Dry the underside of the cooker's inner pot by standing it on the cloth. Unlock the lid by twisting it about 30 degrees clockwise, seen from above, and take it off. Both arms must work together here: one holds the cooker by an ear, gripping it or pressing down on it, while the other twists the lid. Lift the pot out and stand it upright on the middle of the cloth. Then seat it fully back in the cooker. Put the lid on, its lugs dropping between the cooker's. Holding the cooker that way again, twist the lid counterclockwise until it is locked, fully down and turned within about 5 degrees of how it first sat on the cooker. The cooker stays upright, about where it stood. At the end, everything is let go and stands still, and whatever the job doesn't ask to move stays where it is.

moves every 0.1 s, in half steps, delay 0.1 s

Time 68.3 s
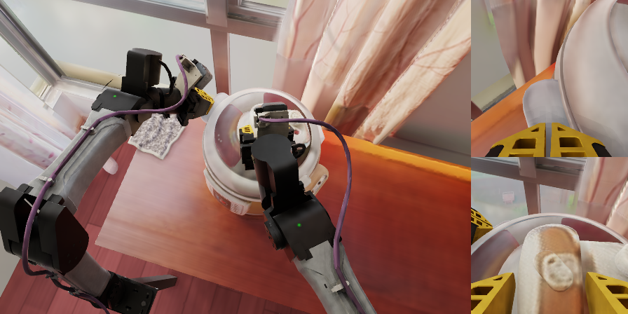C569 R519636317492543590599498510047 L491656343578554532548481414000

R493538483486474491490 L491598476469496519500
R494538485486480491490 L491598476469496519500
R494538485486482491490 L491598476468496517500
R494538485486482491490 L491598476468496517500
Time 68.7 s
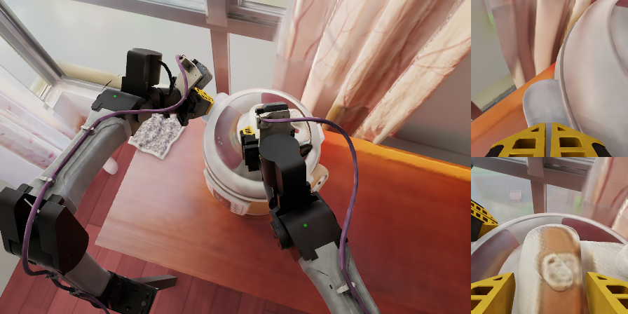C569 R519636317487543590599498515047 L491656343578554532548481414000

R494538485486482491490 L491598476469496519500
R494538485486484491490 L491598476469496519500
R494538485486484491490 L491598476468496517500
R494538485486484491490 L491598476468496517500
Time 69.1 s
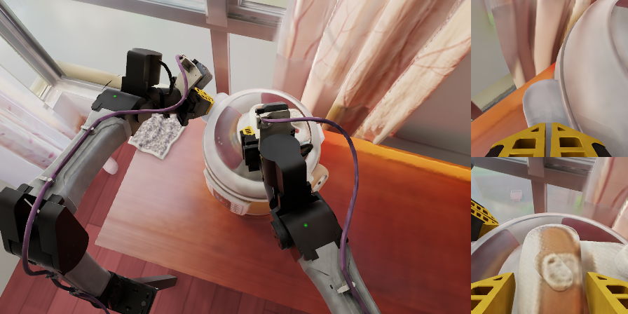C569 R519636317487543589599498516047 L491656343578554532548481414000

R497520493493492494524 L491598476469496519500
R500500500500500500524 L491598476469496519500
R500500500500500500522 L491544476469496519500
R503496501 L491488476469496519500
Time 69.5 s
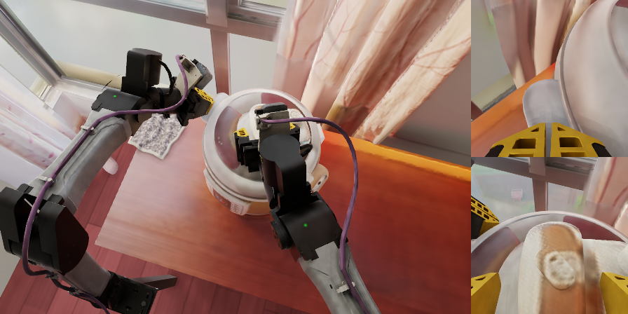C569 R518636317486543589599498516069 L491656343578555532548481414000

R501482502 L485474478468496517500
R501466502 L481462479475498512500
R503440492498500501500 L461442483487500505500
R504418481 L443426486493500503500
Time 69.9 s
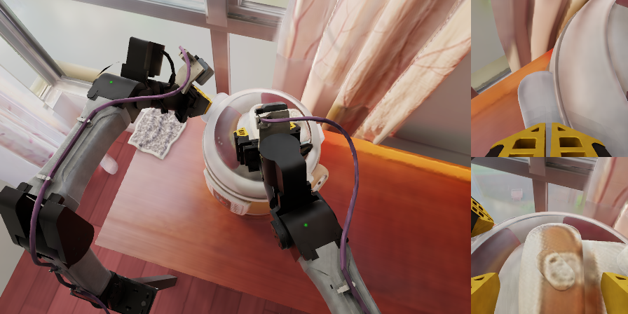C569 R518635317486543589599498516069 L490653341572564525552474419000

R511424451489498498500 L414416484
R518446420480498497500 L396412481
R525464389471498496500 L410426473500508496500
R532458363469498497500 L434436468500512494500
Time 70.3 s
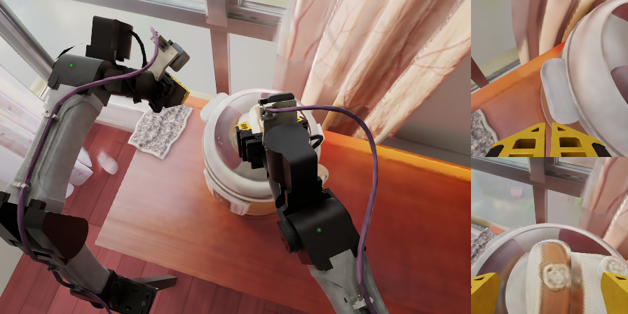C569 R520626313487547587599498516069 L476641341569567528557474422000

R526446369477498501500 L473460470500514494500
R521448384482496503500 L497472475500514494500
R514466420486498503500 L507482484501514491500
R509484447488498502500 L507480491503510490500
